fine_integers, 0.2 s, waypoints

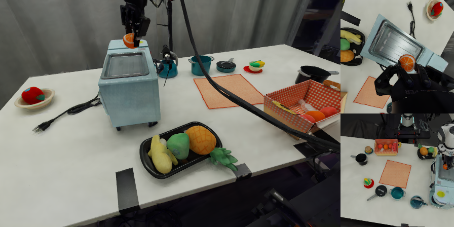R 755 264 274, 15 21 -97, 94 27 20, 46. Camera 139 386 437, 72 -30 -63, -40 -91 -3
75538,26425,27369,-18476,-25036,-4047,4554

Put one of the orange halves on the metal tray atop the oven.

77545,27408,25250,-18887,-25096,-3278,503
